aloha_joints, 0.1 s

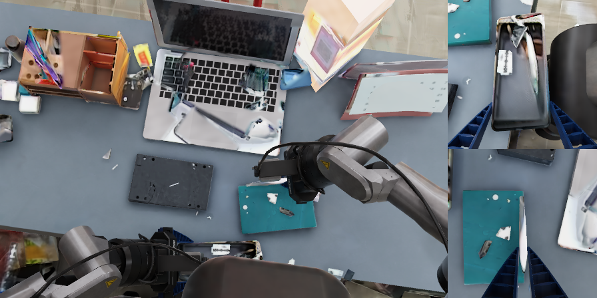R joints -54 -47 68 -87 102 -60 34, 339 -96 55, -8 31 -95, 97 24 -1, 12. L joints 10 49 -41 -123 -135 -46 -45, 135 90 30, 10 -57 -82, -99 -17 0, 81. Camera 143 12 1163, 22 3 -98, 14 -99 0
[0.183, 0.851, -0.723, -2.150, -2.353, -0.810, -0.790, 0.80, -0.950, -0.823, 1.189, -1.519, 1.777, -1.051, 0.590, 0.12]

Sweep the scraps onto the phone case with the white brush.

[0.179, 0.636, -0.771, -2.159, -2.581, -0.934, -0.917, 0.40, -0.917, -0.898, 1.172, -1.512, 1.726, -1.043, 0.477, 0.09]
